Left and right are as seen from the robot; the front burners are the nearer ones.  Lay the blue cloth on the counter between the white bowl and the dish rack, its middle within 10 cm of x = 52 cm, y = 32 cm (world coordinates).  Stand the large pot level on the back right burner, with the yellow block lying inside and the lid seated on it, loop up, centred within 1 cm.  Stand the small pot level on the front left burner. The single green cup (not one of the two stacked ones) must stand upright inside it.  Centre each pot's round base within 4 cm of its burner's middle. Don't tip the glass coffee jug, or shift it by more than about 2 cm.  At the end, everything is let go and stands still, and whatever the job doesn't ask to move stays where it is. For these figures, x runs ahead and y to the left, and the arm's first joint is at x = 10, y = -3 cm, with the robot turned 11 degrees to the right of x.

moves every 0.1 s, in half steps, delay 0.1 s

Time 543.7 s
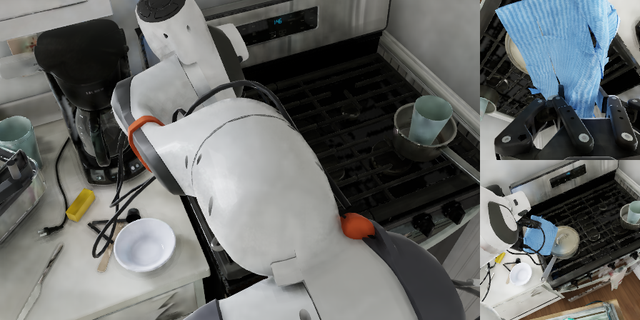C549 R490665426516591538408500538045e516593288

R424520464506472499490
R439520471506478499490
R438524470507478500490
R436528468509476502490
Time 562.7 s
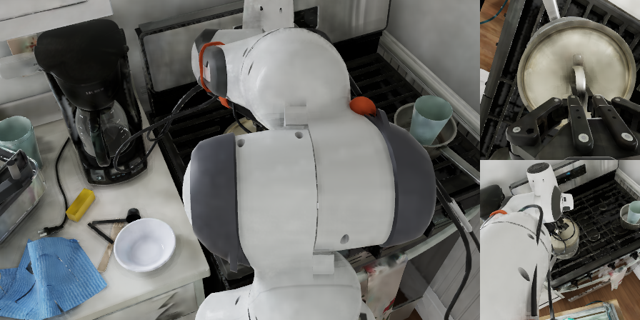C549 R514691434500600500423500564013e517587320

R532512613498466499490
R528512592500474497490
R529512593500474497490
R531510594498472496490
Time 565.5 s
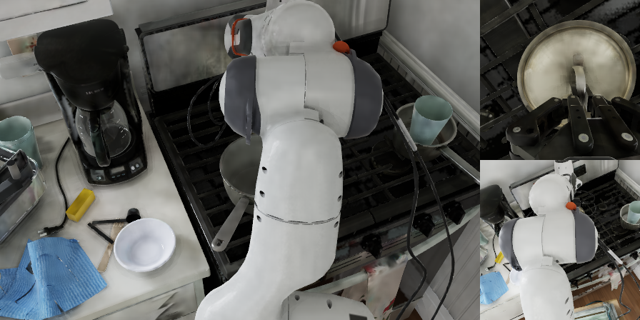C549 R524722487498600498400498509013e522612376

R515530504504498495490
R515530504504498495490
R515524504504498495490
R515520504504498495490
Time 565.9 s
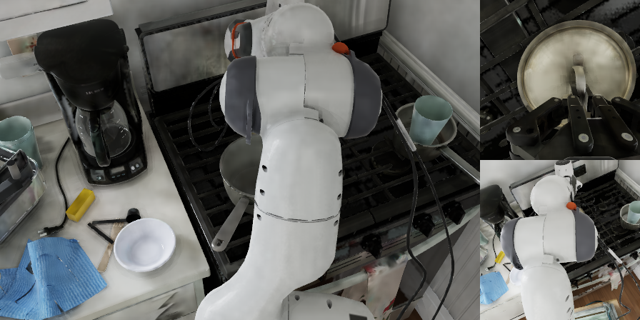C549 R524725487498600498400498509013e522612377

R515514504504498495490
R515510504505498496490
R515510504505498496490
R513510503505498496490
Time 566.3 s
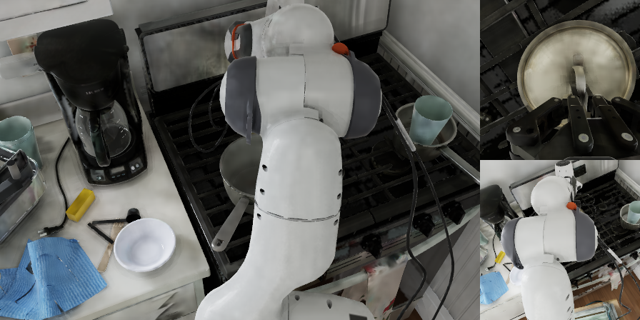C549 R525726487498600498400498509013e522613378

R512510501
R506506499
hold
hold
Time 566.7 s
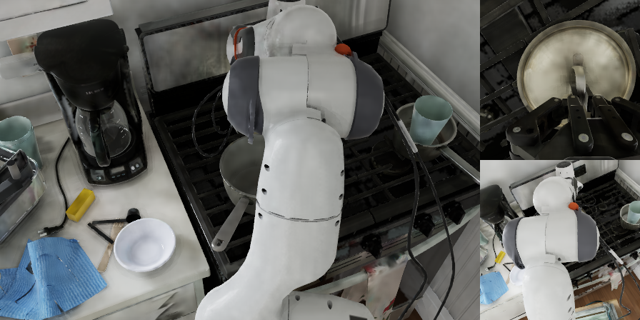C549 R526727488500600500400500508013e523613378

hold
hold
R500500497500502500532
R500500497498502499532
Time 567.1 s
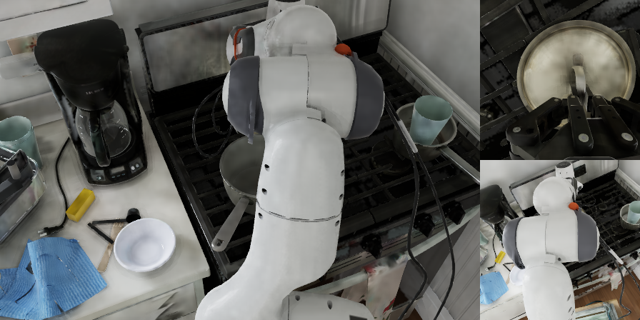C549 R526727488500600500400500507013e523613378

R500500497498502499531
R500500497498502499522
R500500497498502499513
hold
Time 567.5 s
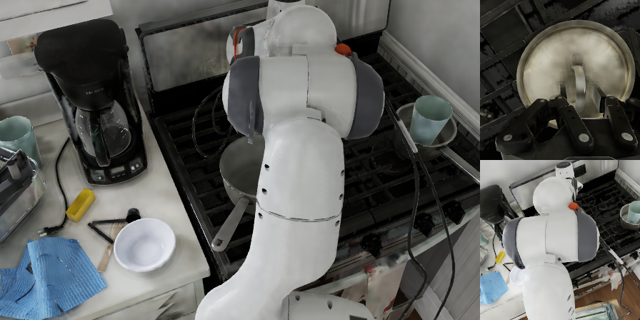C549 R526727488500600500400500508043e523613378

hold
hold
hold
hold
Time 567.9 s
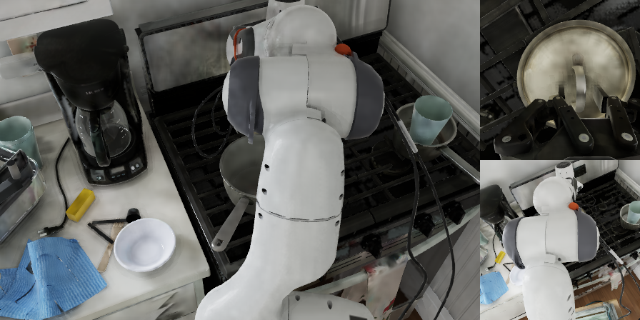C549 R526727488500600500400500508045e523613378

hold
hold
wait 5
R499460492
R495422484
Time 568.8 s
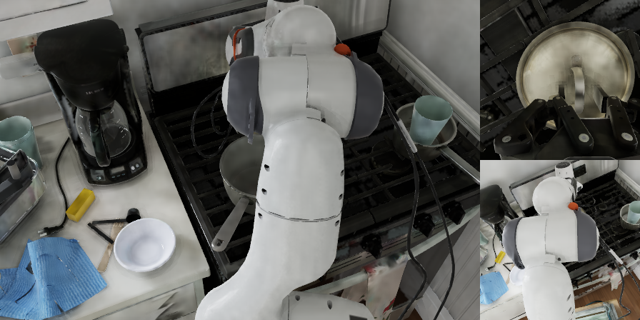C549 R526727487500600500400500508045e523612377

R490378474
R482350464
R458354443503502502500
R435372424506506505500
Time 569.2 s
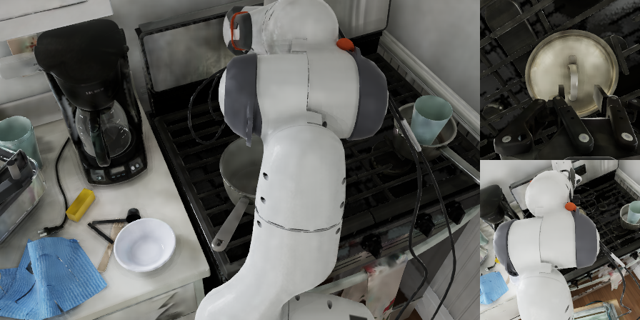C549 R525714485501600499400501508045e522608372

R419420415507510508500
R411460412507512510500
R412488415509514512500
R433504436509512512500
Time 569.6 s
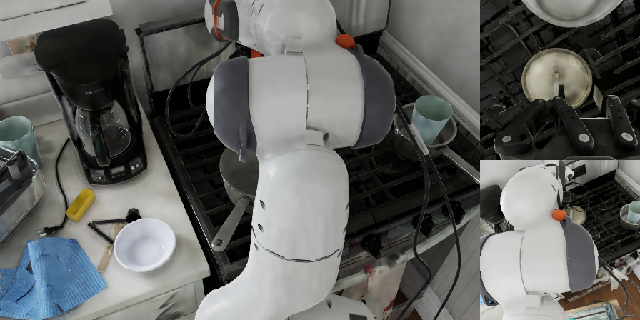C549 R515696475500600502401500513045e519597358

R437508441511512511500
R433508443511512511500
R424506439513514513500
R433502449511512511500
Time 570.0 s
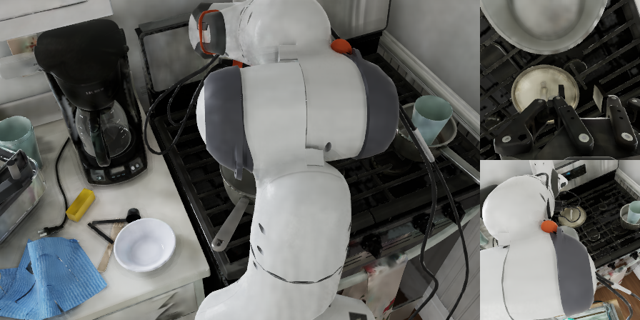C549 R506697466497600505402496518045e517593349

R433500446511512511500
R431498445511512511500
R424500441513514513500
R435500450513512510500
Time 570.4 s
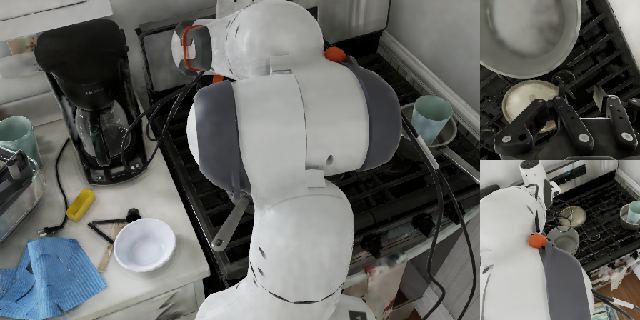C549 R496698458494599509403492523045e515590341

R433500449513512510500
R432502448513512510500
R424502444511514511500
R436502456510512510500
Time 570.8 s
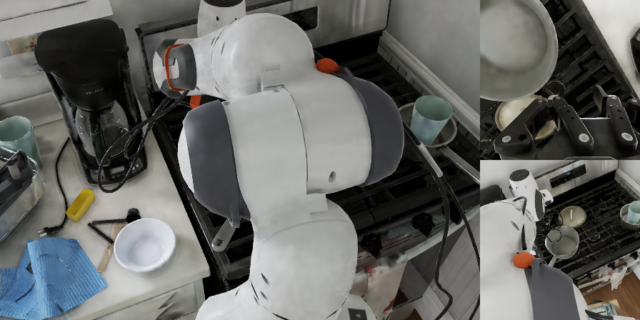C549 R486698450492599513405489528045e514589333

R433504456511512511500
R429508458511514511500
R420512453513514513500
R432510463511512511500
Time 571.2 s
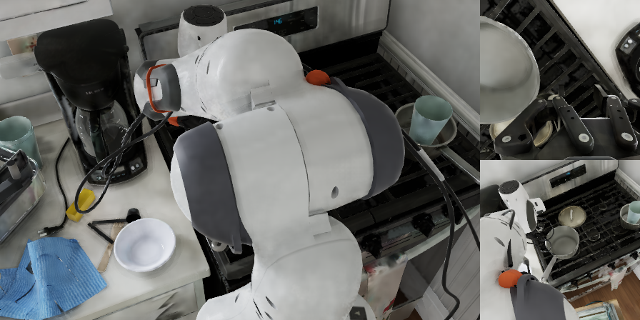C549 R476699443490598518407485533045e512588327

R430512464508508509500
R427514467505506506500
R419518468504504505500
R431516475504502505500
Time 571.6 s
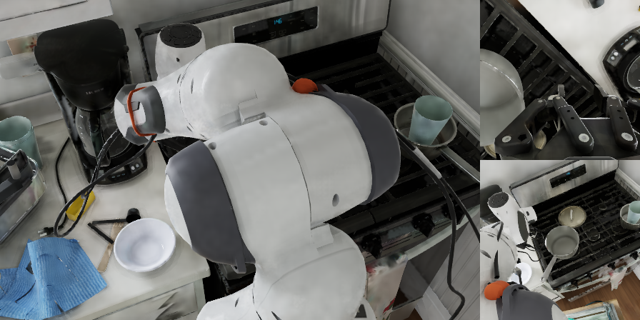C549 R466701436489597520408482536045e511588323

R427522480505502504500
R425528483505502504500
R415534483
R427532490
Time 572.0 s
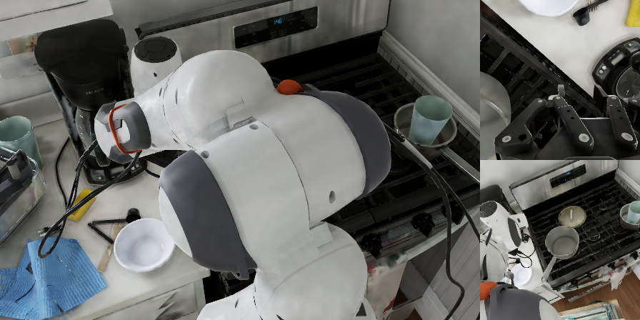C549 R455704431488597521409481536045e510588323

R423536491
R419538493
R409542493
R418536498
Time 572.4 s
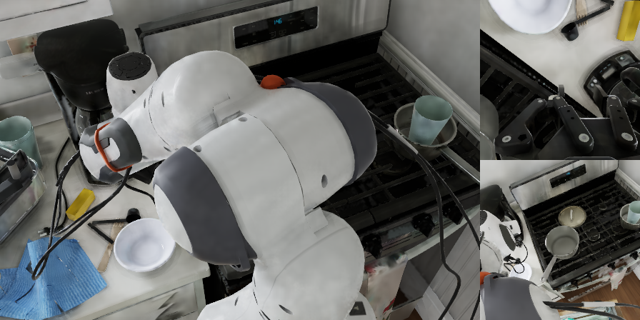C549 R446708427489597522409482536045e508588327

R413536499
R407536499
R397538496501500506500
R407534499500500507500
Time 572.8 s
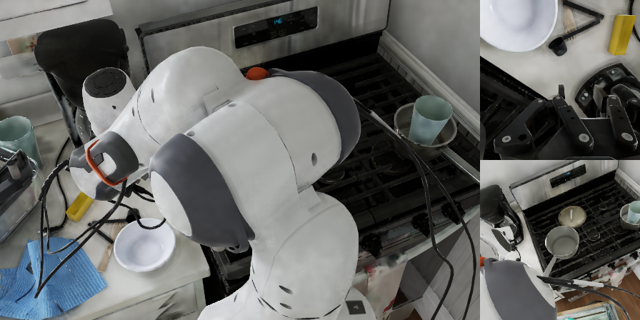C549 R436713424490597523408482536045e506589332

R404536500498500509500
R402538500497500508500
R397542499498500506500
R406538501498500506500
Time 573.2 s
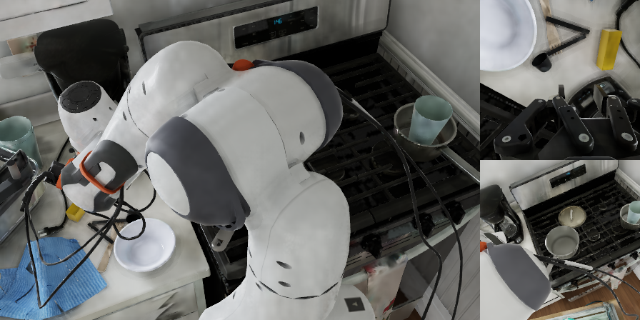C549 R425718421490597523408482536045e503591340

R414536504497500508500
R427532509498500506500
R435528513498500506500
R440526512
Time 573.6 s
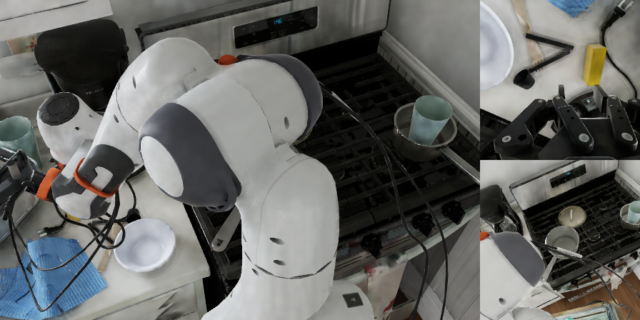C549 R416722420489597523409481536045e500594347

R447522510
R454520510
R459516511
R461516511
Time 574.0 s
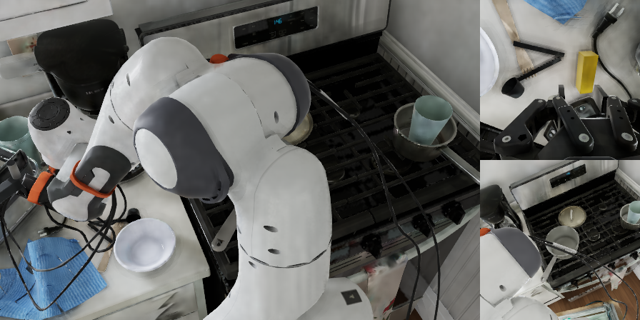C549 R411725419488597523409480536045e498596351

R463514509
R463514509
R468512508
R474510510
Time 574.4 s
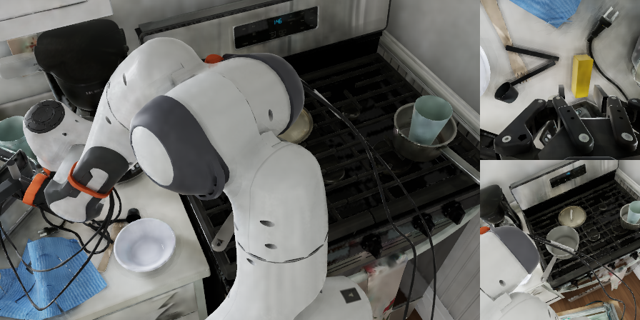C549 R408726419488597523409480536045e496598352

R480508510
R484506511
R484506511
R483504509
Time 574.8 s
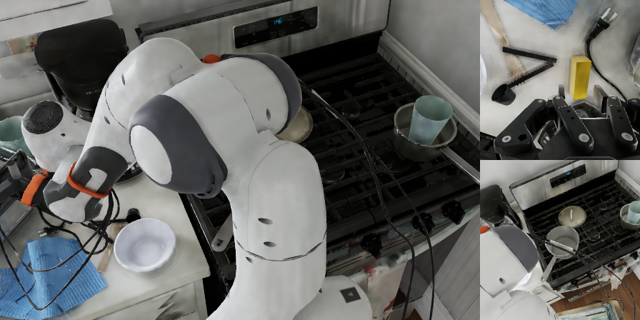C549 R407727419488597523409480536045e496598353

R484506508
R489506504
R495504504
hold
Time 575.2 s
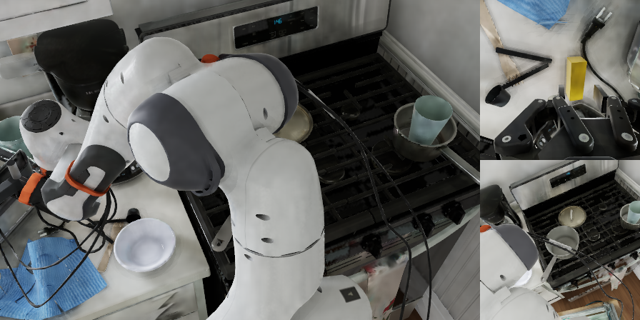C549 R405727420487597522409479536045e495599355

hold
R503496500
R502496497
R502496497
R502496497
R504496498
R504496498
R504496498
R504496498
R496526505500502500500
R491556511500504500500
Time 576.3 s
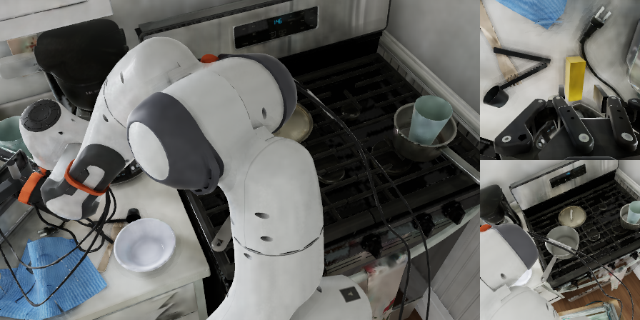C549 R405728421487597522409479536045e494600356

R487566513
R481582515
R471586521
R473568519
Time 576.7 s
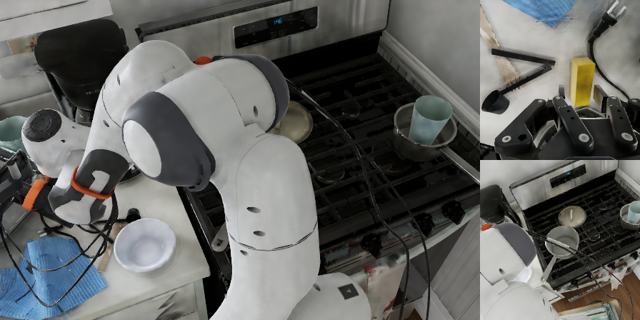C549 R406735422490597523409481537045e492602358

R473546515
R481534508
R490532503
R494530501
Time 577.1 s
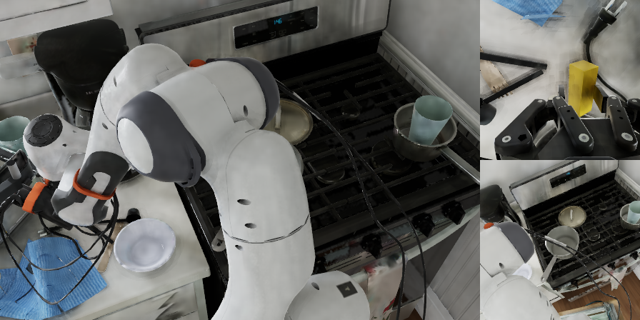C549 R403738424488596524409480537045e489605362

R497528500
R500528500497500500460
R501524498497500500460
R493506500499500502460
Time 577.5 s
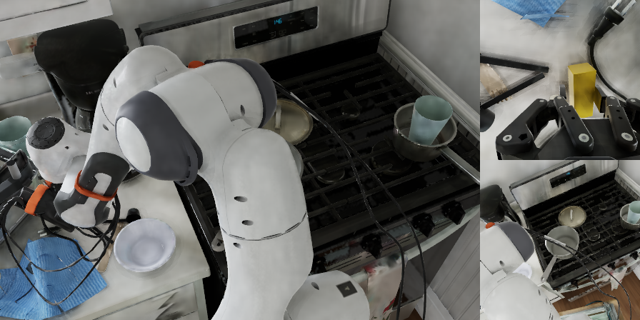C549 R404742424488597523409480538038e489607363

R490496500500500503467
R490496500500500503467
R493498500500500503467
R494498498
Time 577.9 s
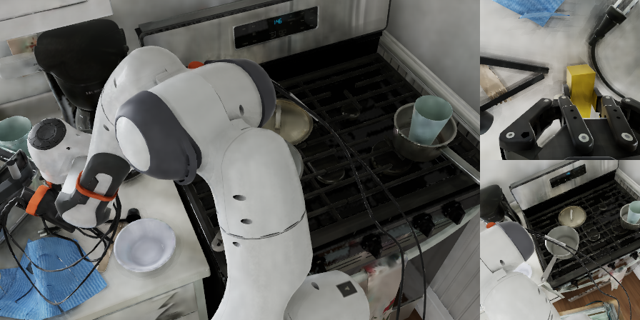C549 R403742424488597523410480538033e488607364

R496498499
hold
hold
R503476492
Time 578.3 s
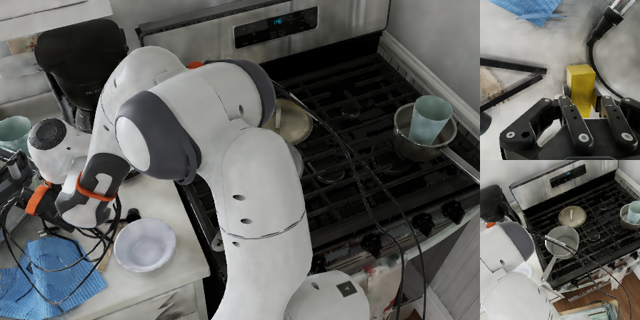C549 R403742424487597523410479538032e489607364

R509454489
R524422468
R541390453
R550400458
R554424469502498494490
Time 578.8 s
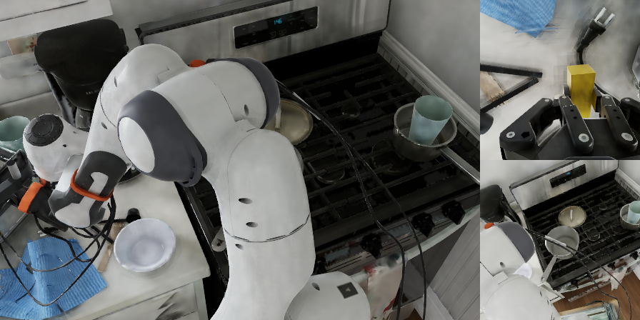C549 R401736421484596522411477539032e490605361

R551454479502498491490
R542474485499498492490
R536482490498498493490
R532484492499498494490
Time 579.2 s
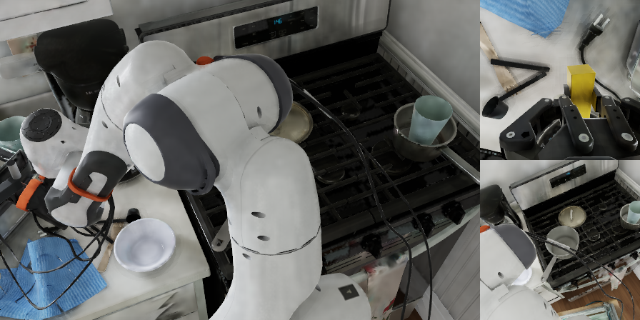C549 R404730419485596523411477539032e494600355

R526482495
R518484496
R509488495
R502494497
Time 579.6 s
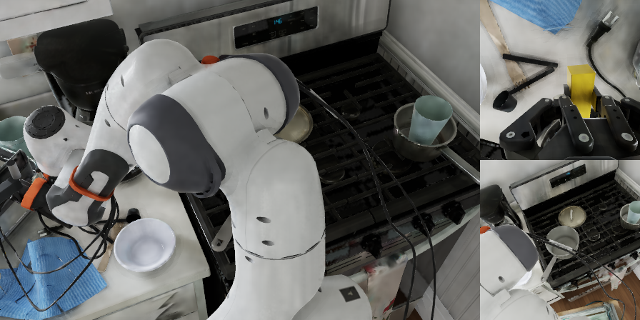C549 R407728418487597523410479538032e495598354

hold
R496504502
R495504504
R495504504
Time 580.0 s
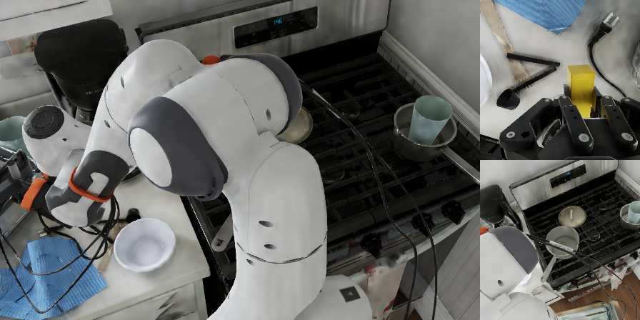C549 R408727417488597523410479538032e496598352

R495504504
R495504504
R495504504
R495504504
R495504504
R495504504
R496502505
R496500505
R496500505
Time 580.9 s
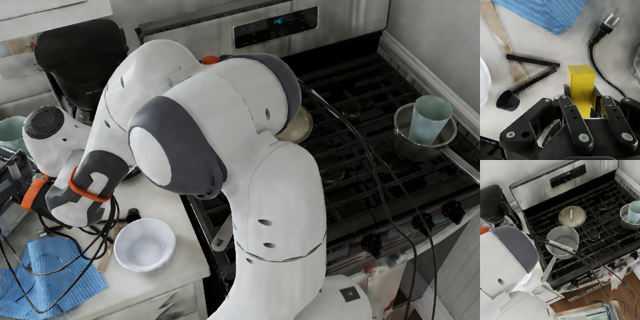C549 R408728417488597522410480538032e495598353

hold
R523478487500516500490
R548456474500532500490
R582430469501542498490
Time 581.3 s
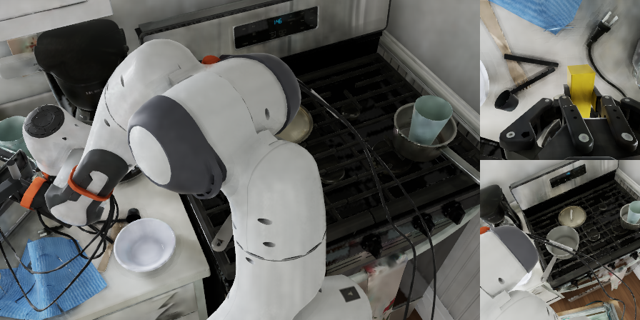C549 R407728418487597522411479541032e496597352

R611410467502544497490
R624410480503526492490
R625418492503506492490
R620430501503488492490
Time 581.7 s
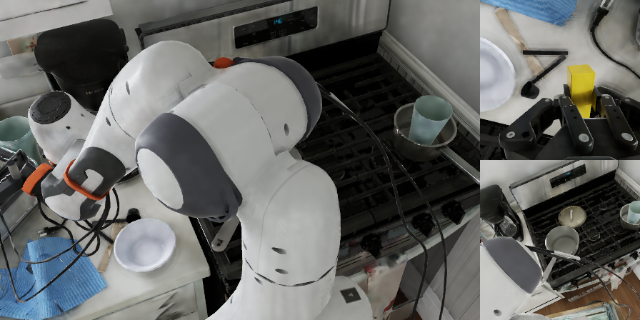C549 R416719417490597522419479555032e500593343

R597452502503486492490
R594458506502482491490
R592460508500480493490
R596456513499478492490
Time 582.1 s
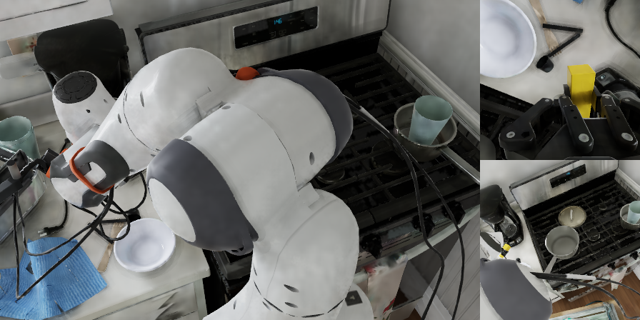C549 R428710419491597523416480550032e505589331

R583462511500484493490
R585462507500482493490
R589464503499480494490
R599462503499478494490
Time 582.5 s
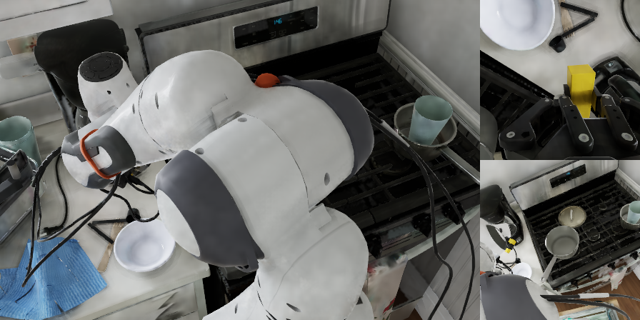C549 R440705424491597522410483540032e508588326

R586468500499482494490
R588470497499478494490
R590472494499474494490
R597474492499470494490
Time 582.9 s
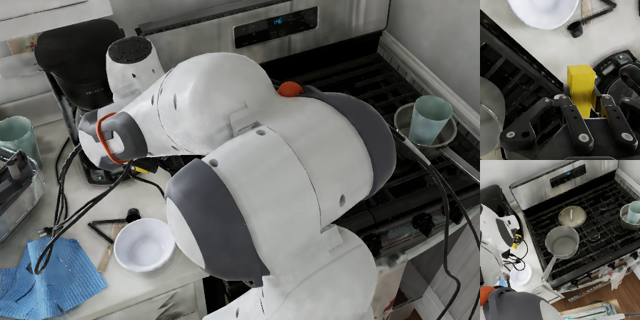C549 R452700427491597520406485530031e512587321

R606476491498466496490
R607478486498464496490
R599480483498464496490
R597484479498464496490
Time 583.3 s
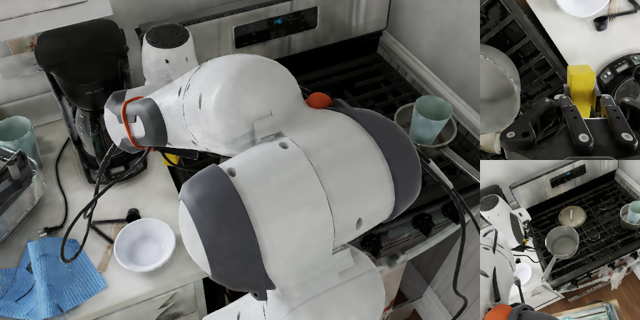C549 R466697430490598518402487514031e515587317

R597488476498462496490
R595490475498464496490
R596492473498462496490
R598492474498462496490
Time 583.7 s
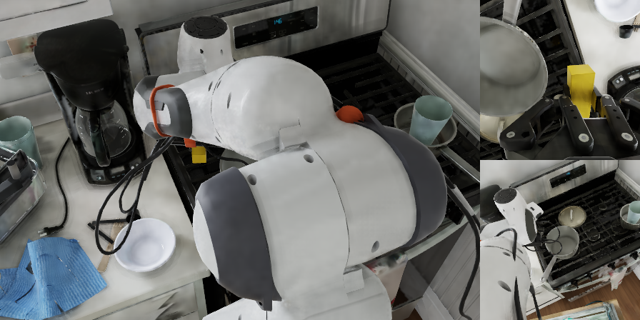C549 R480695430489598515401490496031e519587313

R592494475498462496490
R596496480498464496490
R595500485498466496490
R581502487498472496490
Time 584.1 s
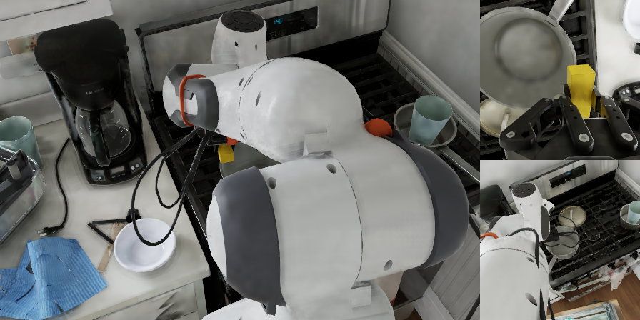C549 R493695429487598512403490478031e522588311

R572506492500482497490
R561508496500490497490
R553510500500494497490
R547510501
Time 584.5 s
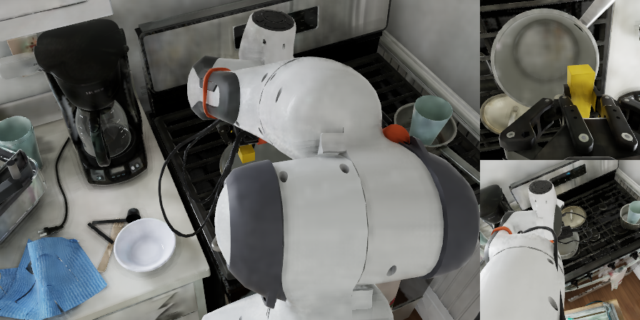C549 R503695430486598511405490470031e524588311

R542512502
R535510504
R531508506
R530506508
